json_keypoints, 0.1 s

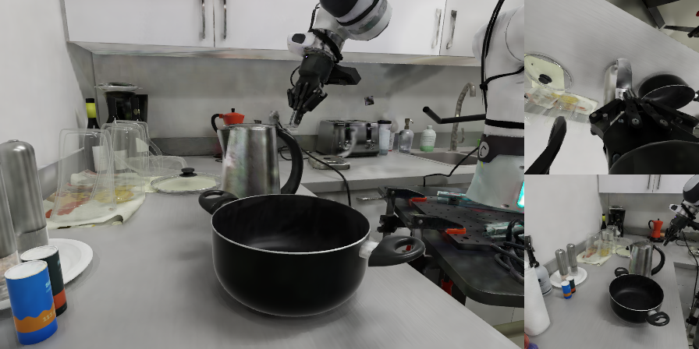R 447 -70 233, 32 24 -92, -65 76 -3, 0. Camera 427 687 282, 13 -96 -23, -99 -13 0
{"arm": {"points": [407.8, -98.4, 342.8, 453.4, -77.5, 233.3, 440.1, -62.0, 232.7]}}

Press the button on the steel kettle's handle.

{"arm": {"points": [413.5, -97.2, 329.9, 458.0, -77.9, 219.6, 445.0, -62.5, 218.9]}}
